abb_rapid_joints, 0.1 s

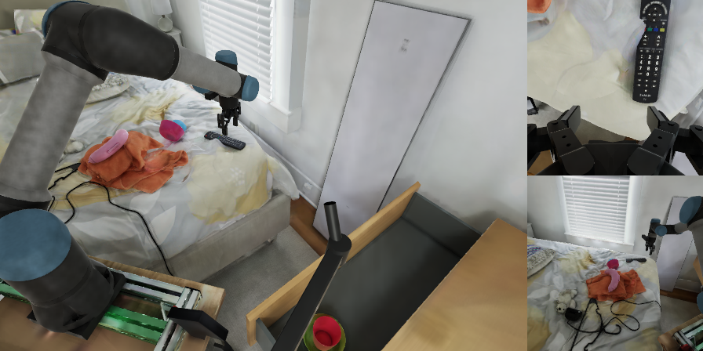R joints -197 -42 74 -121 -89 -96, 753 -88 127, -2 3 -100, 98 -20 -2, 75. Camera -171 -470 752, 72 19 -67, 25 -97 0
MoveAbsJ [-197.2,-41.7,73.5,-120.6,-88.8,-95.7], vmax, fine, tool0;
g_MoveTo 74.8;

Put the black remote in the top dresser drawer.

MoveAbsJ [-191.1,-31.8,57.9,-116.1,-89.8,-86.9], vmax, fine, tool0;
g_MoveTo 75.0;
